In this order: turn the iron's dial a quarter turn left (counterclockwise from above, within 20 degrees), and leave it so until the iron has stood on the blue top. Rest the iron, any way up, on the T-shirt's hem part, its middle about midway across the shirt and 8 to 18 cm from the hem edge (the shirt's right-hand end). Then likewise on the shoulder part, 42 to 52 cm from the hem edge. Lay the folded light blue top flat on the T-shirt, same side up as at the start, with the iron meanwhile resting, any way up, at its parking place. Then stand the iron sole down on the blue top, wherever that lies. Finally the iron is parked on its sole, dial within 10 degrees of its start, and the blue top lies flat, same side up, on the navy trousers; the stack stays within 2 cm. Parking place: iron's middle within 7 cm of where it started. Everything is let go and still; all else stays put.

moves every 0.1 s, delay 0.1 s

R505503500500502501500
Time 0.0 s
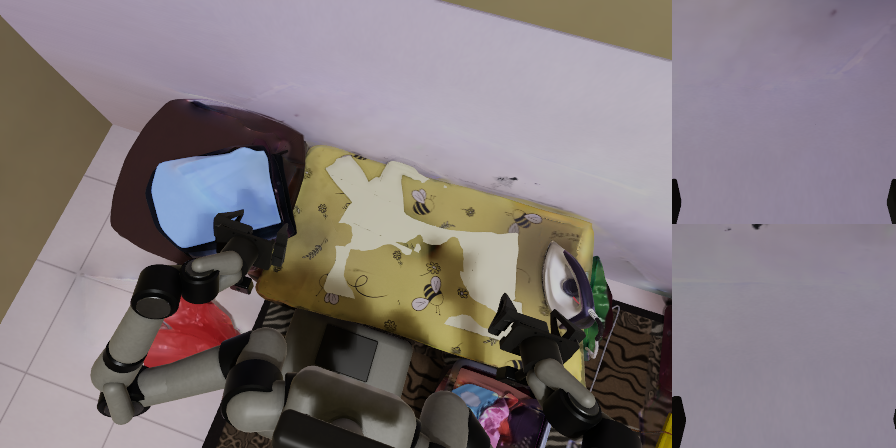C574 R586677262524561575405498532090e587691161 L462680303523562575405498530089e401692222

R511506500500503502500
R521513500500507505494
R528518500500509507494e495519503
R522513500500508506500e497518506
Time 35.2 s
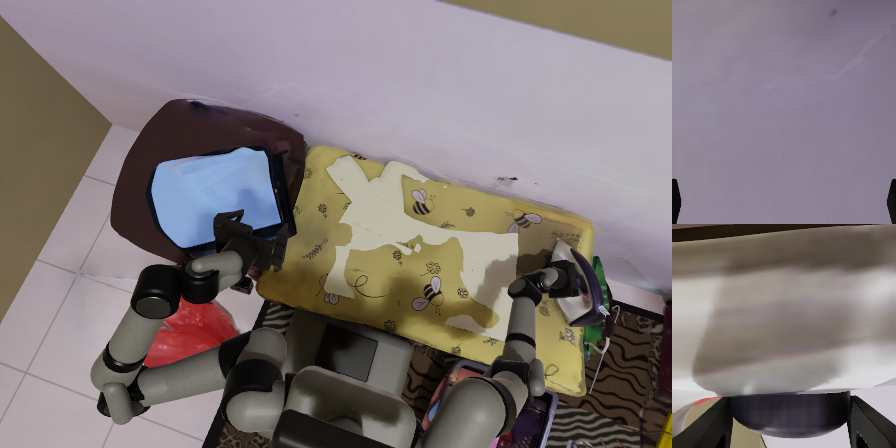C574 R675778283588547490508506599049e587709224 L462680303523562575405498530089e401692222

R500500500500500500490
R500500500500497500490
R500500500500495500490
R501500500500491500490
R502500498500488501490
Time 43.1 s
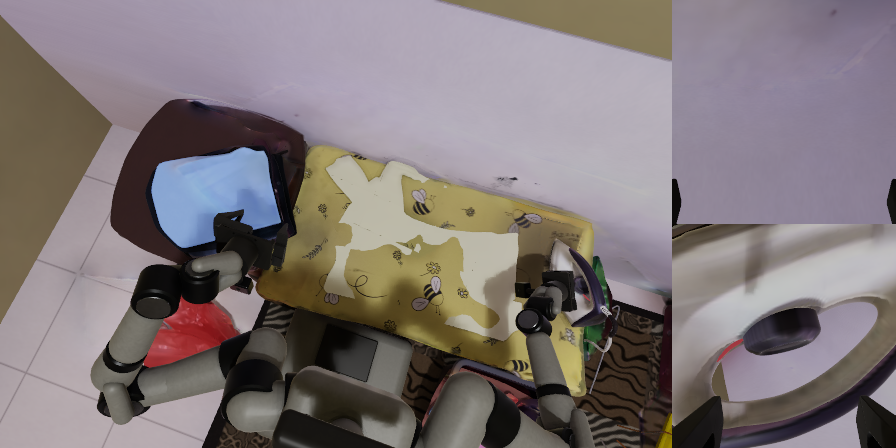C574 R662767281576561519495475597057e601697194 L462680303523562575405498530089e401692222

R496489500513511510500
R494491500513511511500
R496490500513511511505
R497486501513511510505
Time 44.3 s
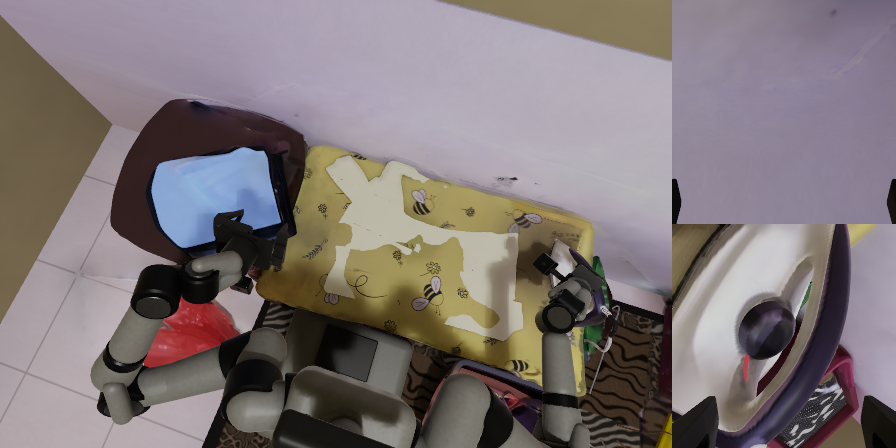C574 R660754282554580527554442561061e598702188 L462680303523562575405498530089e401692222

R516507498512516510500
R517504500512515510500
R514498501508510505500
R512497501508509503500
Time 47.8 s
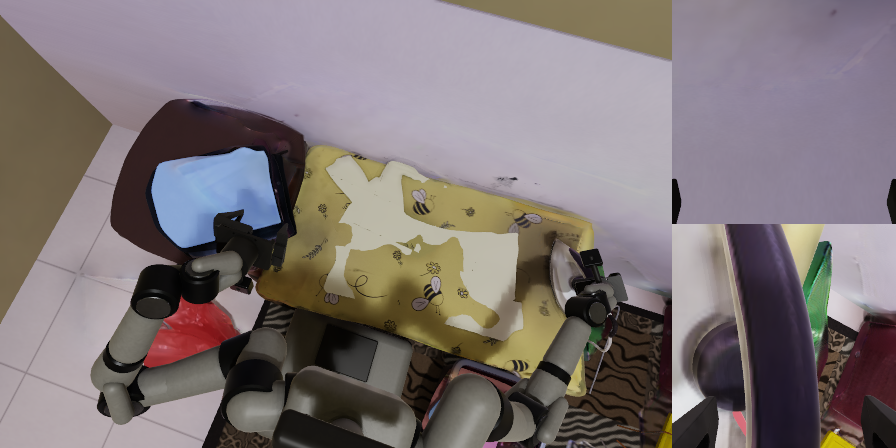C574 R678765283544584532586450512061e592711207 L462680303523562575405498530089e401692222

R500507506
R500506506501498500500
R500504505
R499505505
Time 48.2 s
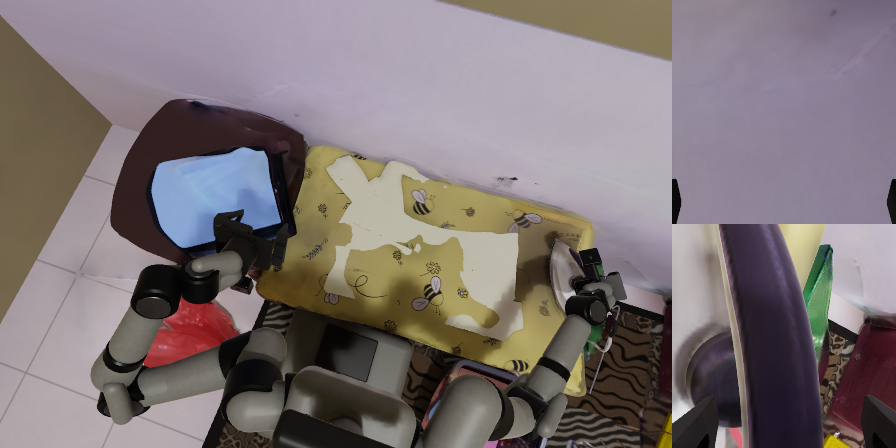C574 R679768284544584532586450512061e592711210 L462680303523562575405498530089e401692222

R500504505
R499503505500498500460
R498502504500498500460
R498501504500498500460
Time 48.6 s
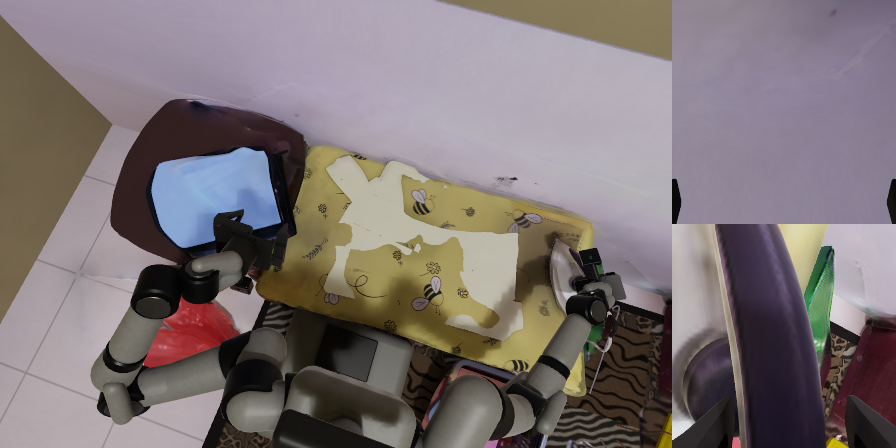C574 R680769284544584533586450512047e592710211 L462680303523562575405498530089e401692222

R498500503500498500469
R498500503500498500469
R498500503499498500469
R498501502
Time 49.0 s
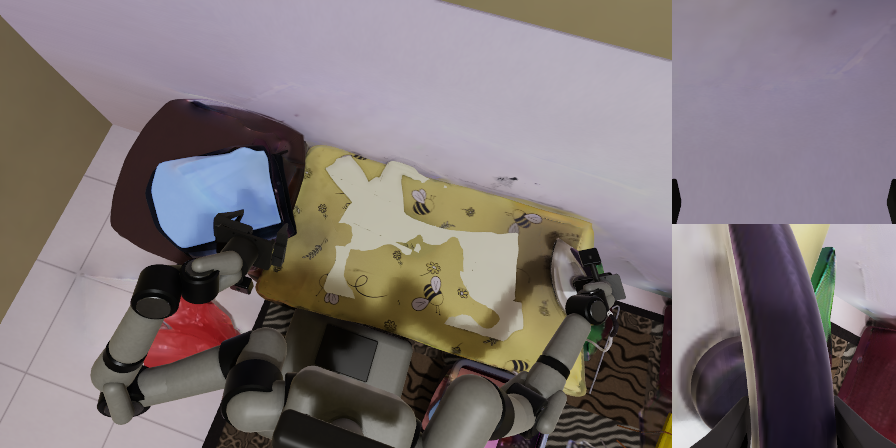C574 R679769284544584533586450512033e592710211 L462680303523562575405498530089e401692222

R499500502
R499500502
hold
hold
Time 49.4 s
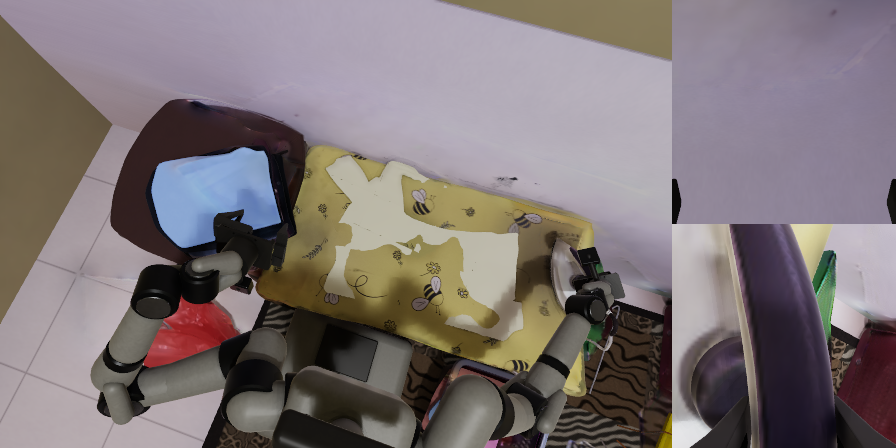C574 R679769285544584533586450513033e592710211 L462680303523562575405498530089e401692222

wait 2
R500497500
R500494500
R500487499
R502479499
R501471500501500498490
R501464501502499496490
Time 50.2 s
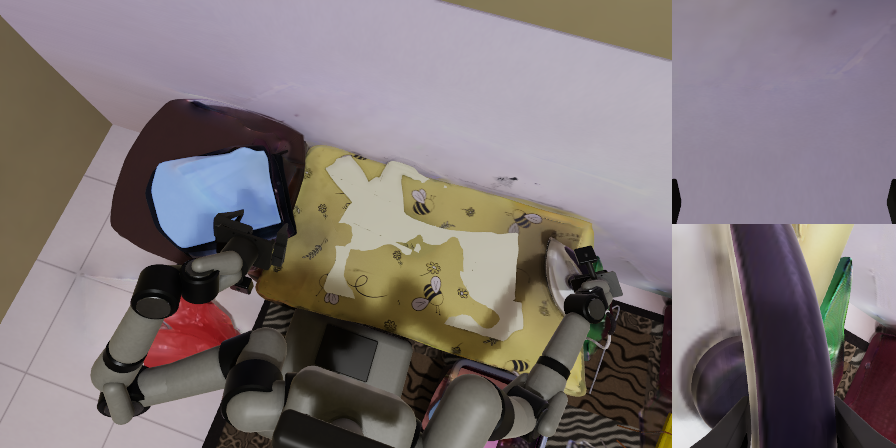C574 R675768286540586533587453516033e592710209 L462680303523562575405498530089e401692222

R491465503502496496490
R482470503501494497490
R486481502501496498490
R485487502501496498490
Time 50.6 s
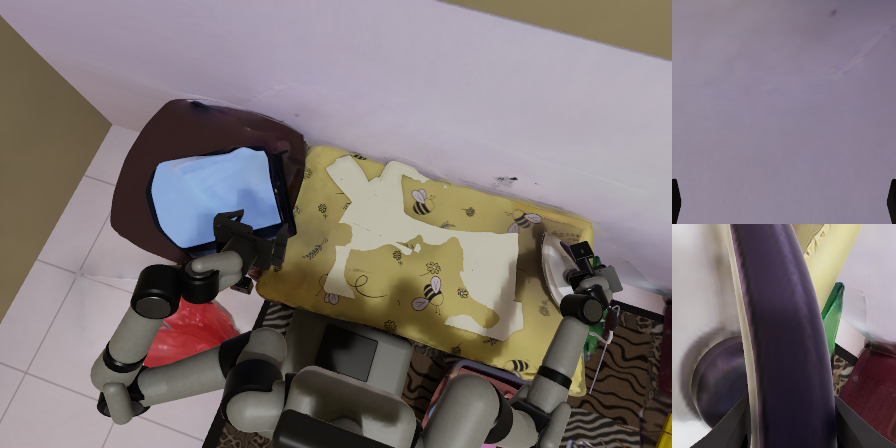C574 R668759288537585537585453523032e592711202 L462680303523562575405498530089e401692222

R481485503501494497490
R473483507502492497490
R487485504502496497490
R487488503501496497490
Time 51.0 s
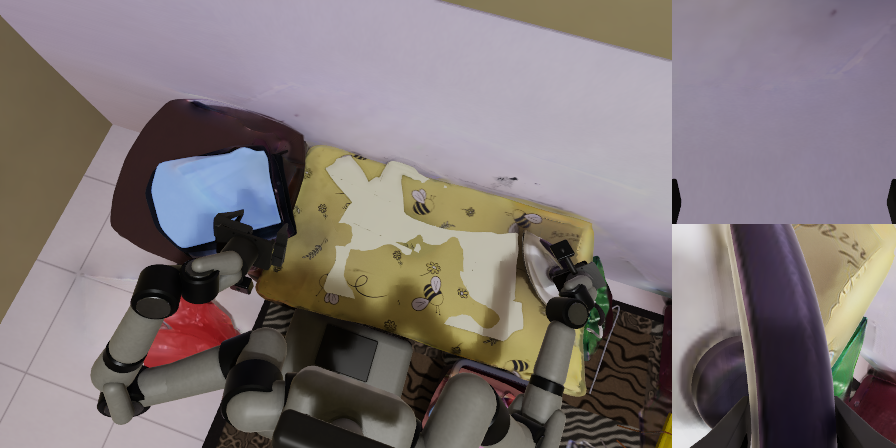C574 R656758290533585541582453532032e591713196 L462680303523562575405498530089e401692222

R481488504501494497490
R471487509502491497490
R485489505502495497490
R485490505502495497490
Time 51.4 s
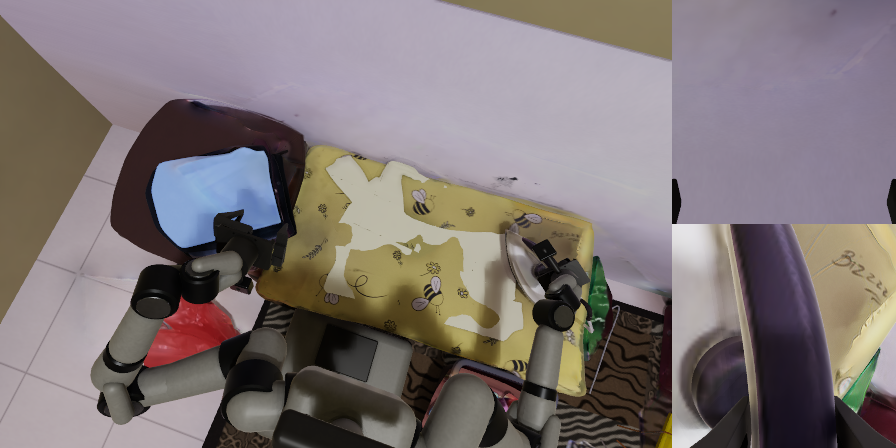C574 R645758292528585544579453540032e590714192 L462680303523562575405498530089e401692222

R478490508502493497490
R469489511502490497490
R482490508501493497490
R483492507501494497490
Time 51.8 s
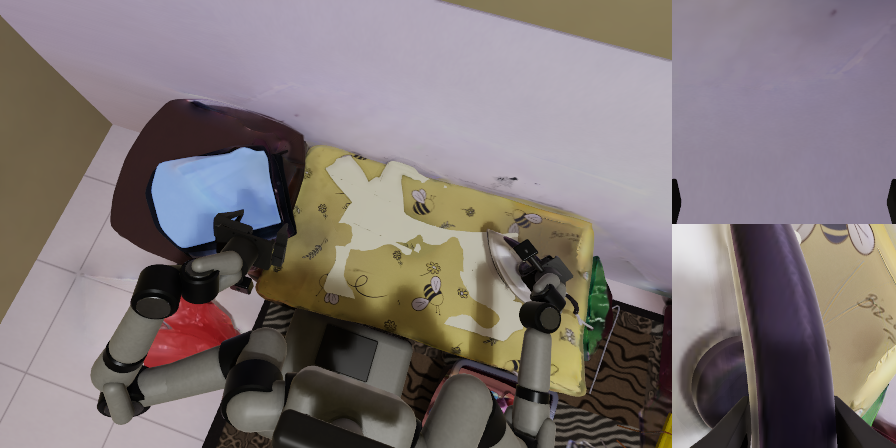C574 R634758294523585547574453548032e589715189 L462680303523562575405498530089e401692222

R478492509502493497490
R467494512503490498490
R482494508502494497490
R488497507502495496490
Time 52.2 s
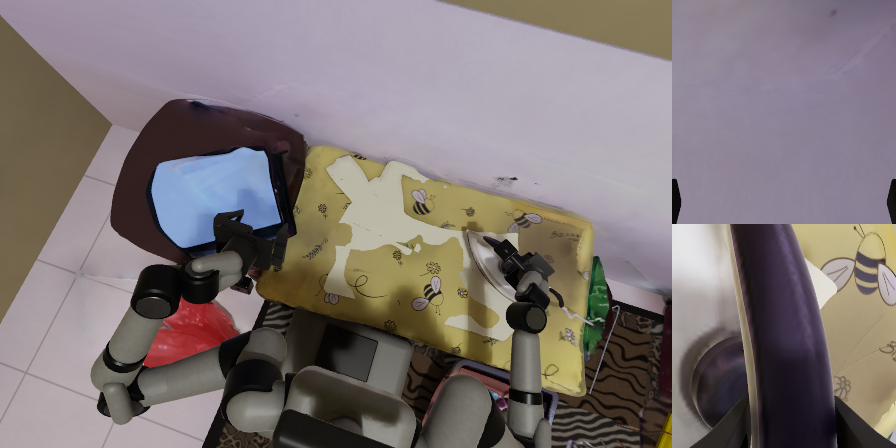C574 R623759297518585549569454556032e588715187 L462680303523562575405498530089e401692222

R488498508503495496490e496504499
R485499509503495497490e495505499
R491503507503497498490
R498503507503499498490
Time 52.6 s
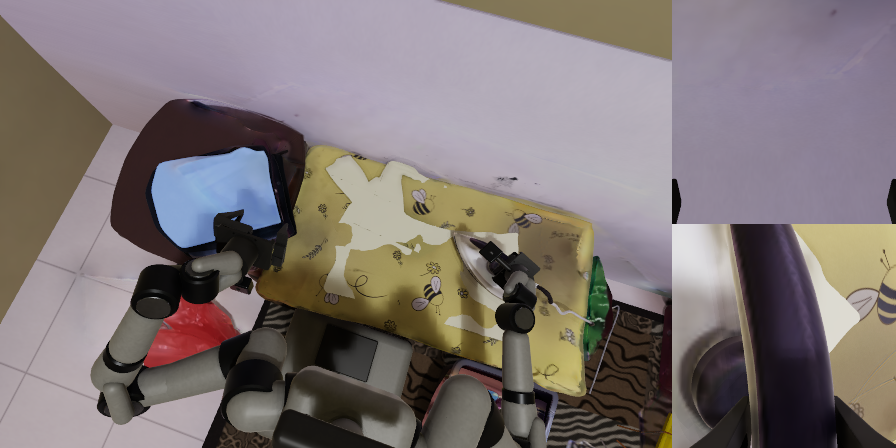C574 R616763298515586549564454561032e587716187 L462680303523562575405498530089e401692222

R502503506504500497490
R503498505503500498490
R505496506503500497490
R506497506503501497490
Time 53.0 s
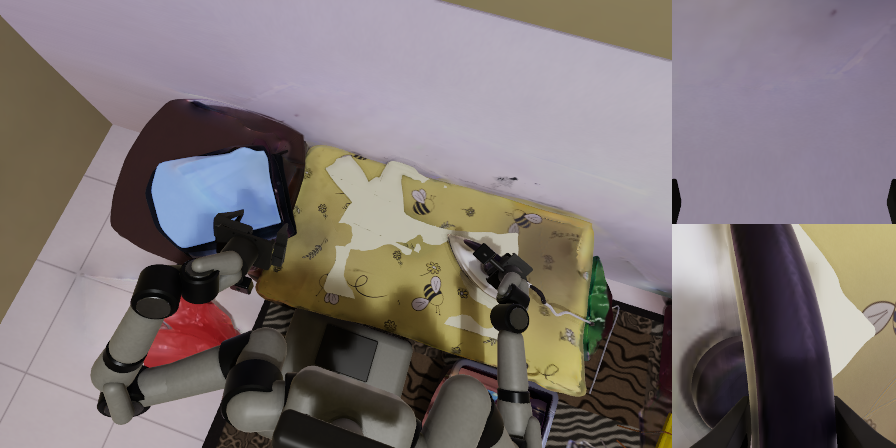C574 R614767298514586550563454563032e586718187 L462680303523562575405498530089e401692222

R506498506503501498490
R506496506504501498490
R506497505503501498490
R505499504502501498490
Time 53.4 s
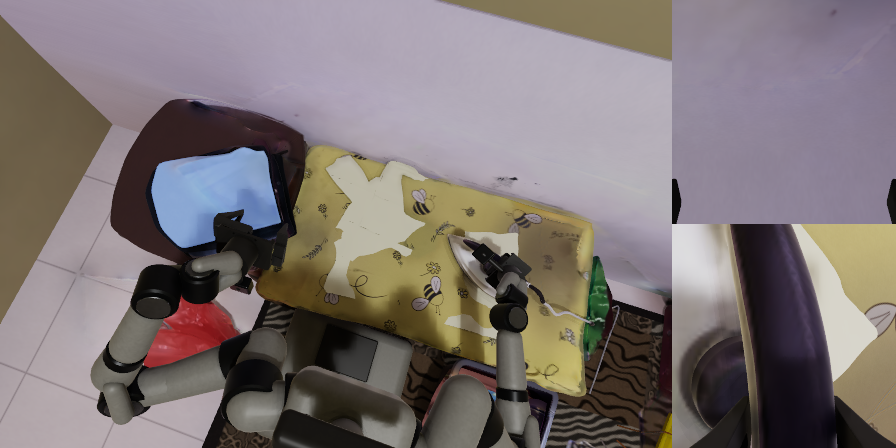C574 R614769299514585551562453562032e585718187 L462680303523562575405498530089e401692222

R505501503
R505499503503501498527
R504498502502501499527
R504498501501501499524
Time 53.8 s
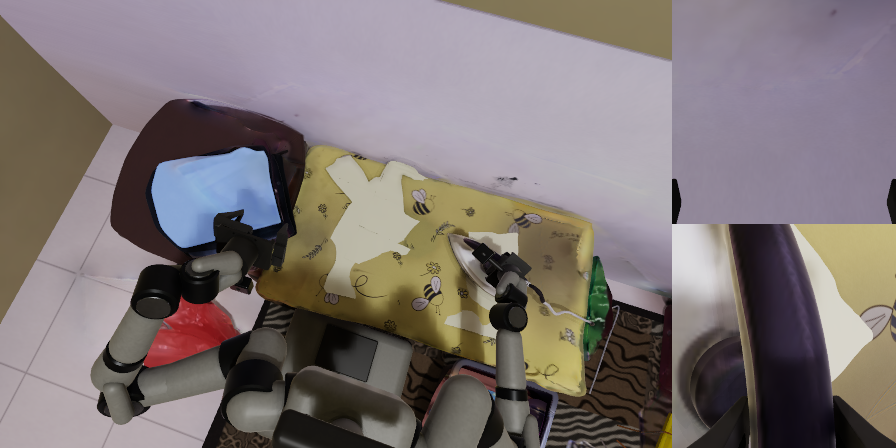C574 R614769300515584552561451562044e585718188 L462680303523562575405498530089e401692222

R503499500501501499505
R504499500
R503500499
R502500499
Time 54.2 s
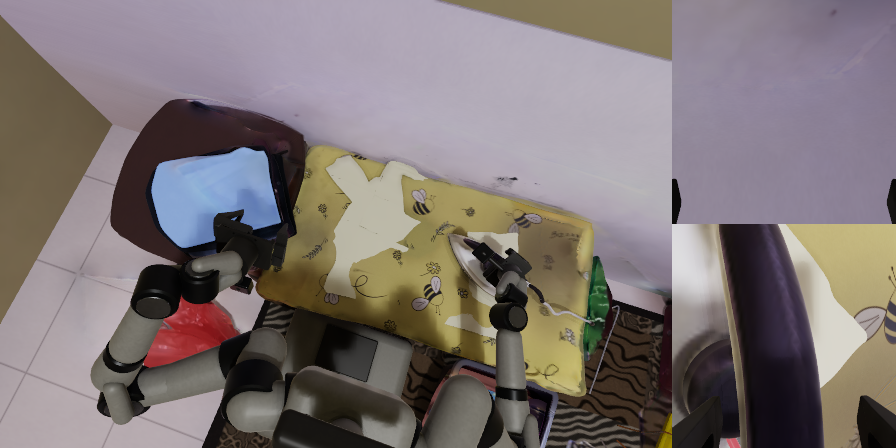C574 R614769300515584553561450561058e585718188 L462680303523562575405498530089e401692222

R502500500
R502500500
hold
hold
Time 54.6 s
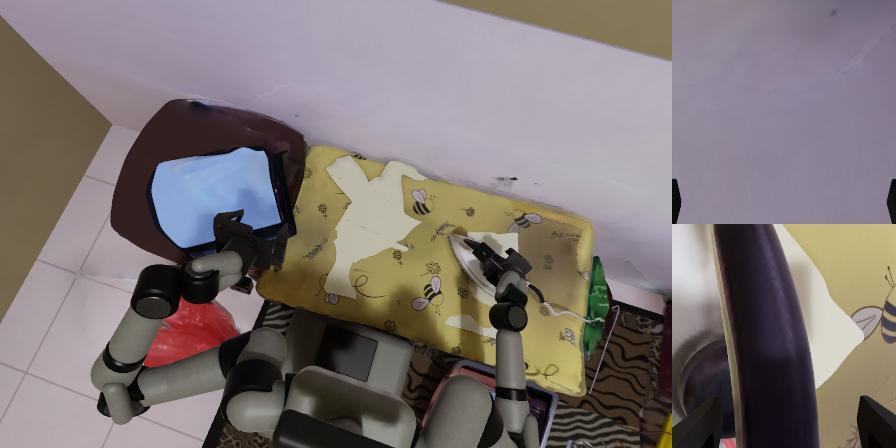C574 R615768300516583553561449561058e585719188 L462680303523562575405498530089e401692222

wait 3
R500500500500500500460
R500500500500500500460
R500500500500500500460
R500499500500500500469
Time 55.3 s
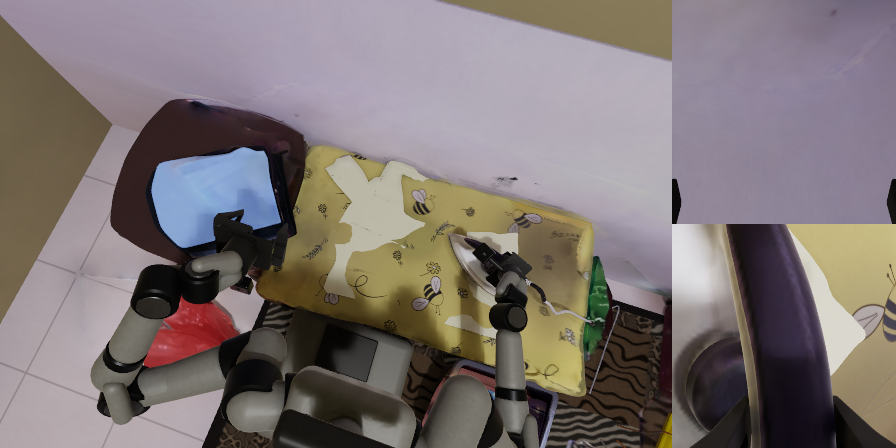C574 R615769300516583553561450561033e585719188 L462680303523562575405498530089e401692222

R500499500500500500469
R501499500500500500469
R501496500
R500493500
R501487500
R500481500
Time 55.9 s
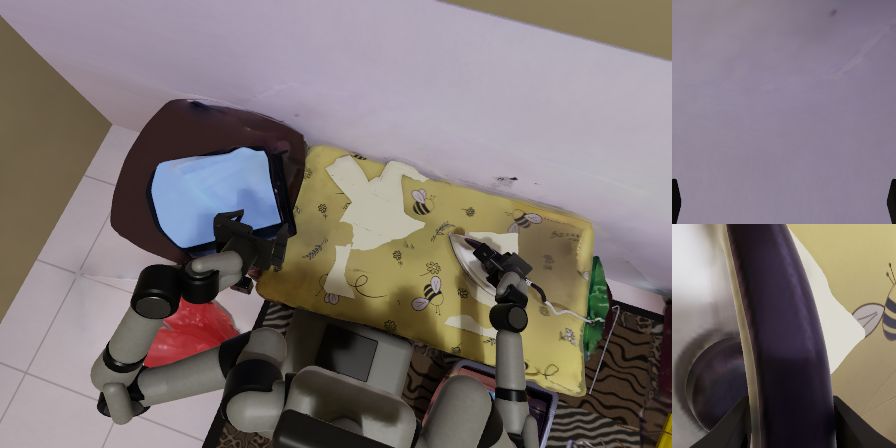C574 R615768299516584553562450561033e585719187 L462680303523562575405498530089e401692222

R497473503
R493467508
R481469513502497499490
R472473516502495499490
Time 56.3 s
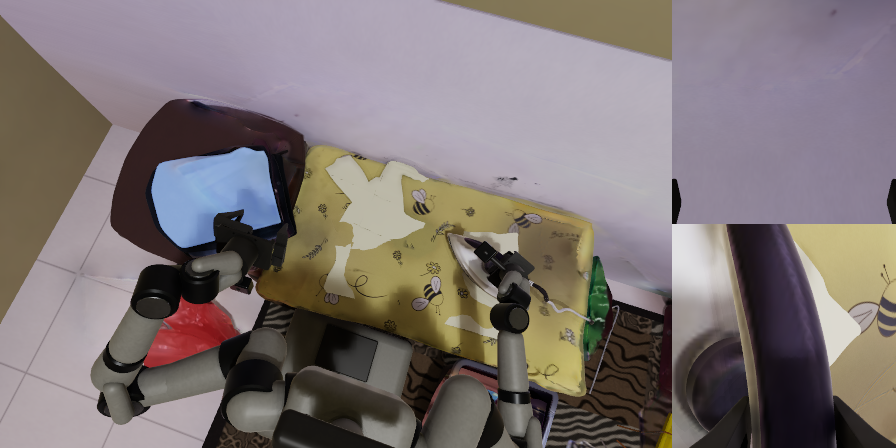C574 R612762299515585551562452562033e586717187 L462680303523562575405498530089e401692222

R478480513502496499490
R477486512502496499490
R475487513501497498490
R464485518502495499490
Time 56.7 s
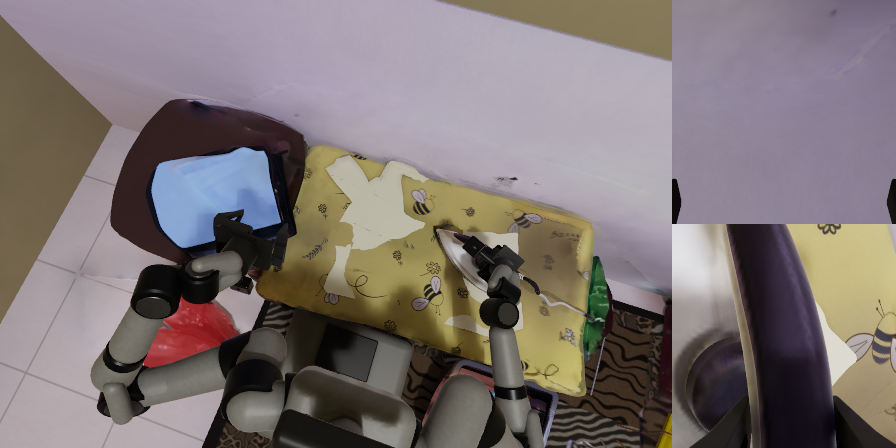C574 R603759302513585551560452564033e587716189 L462680303523562575405498530089e401692222

R477485514503496499490
R482485514504497498490
R476487516503497498490
R462488519503495500490
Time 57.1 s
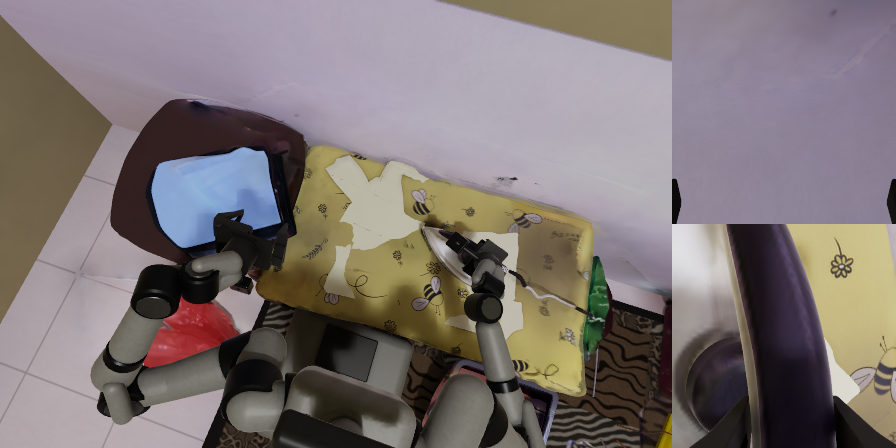C574 R593758306511585551556452568033e588716193 L462680303523562575405498530089e401692222

R475487515503497500490
R481486515503498499490
R476487517503497498490
R461490518503495500490
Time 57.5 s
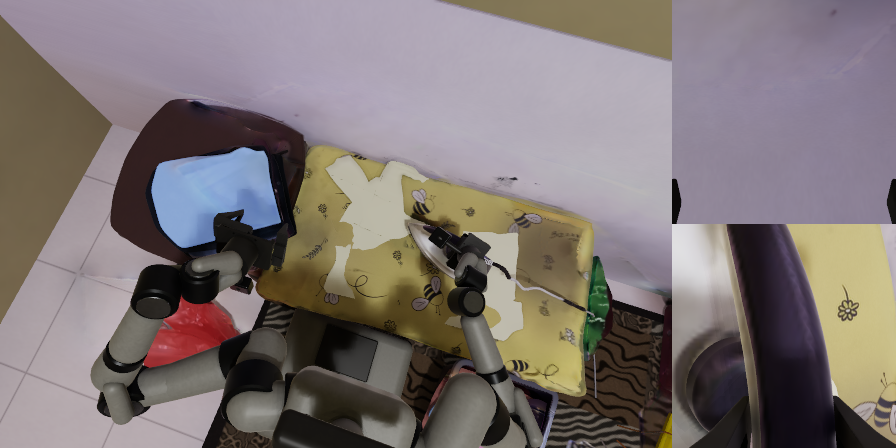C574 R582757310509585552553451570033e587717198 L462680303523562575405498530089e401692222

R474490513502497501490
R480489514502498500490
R477487517503497498490
R462489518503495500490
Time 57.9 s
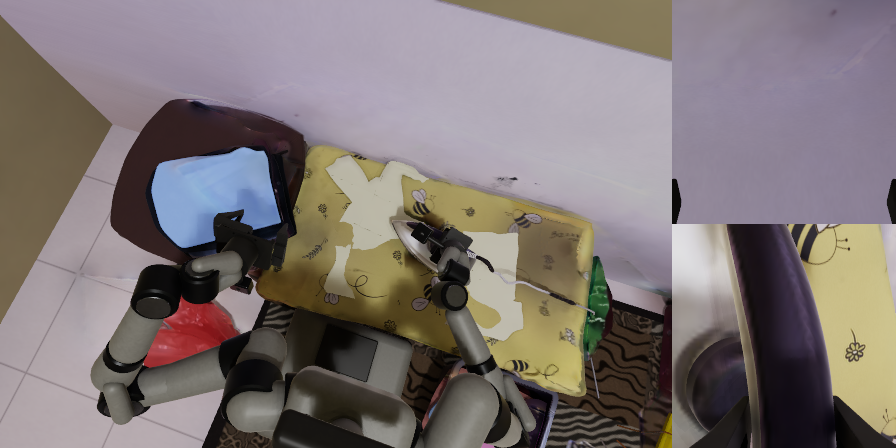C574 R571757314507585552549452572033e585718203 L462680303523562575405498530089e401692222

R472490513503496501490
R477489514503497500490
R475489517503497499490
R461490518503495501490
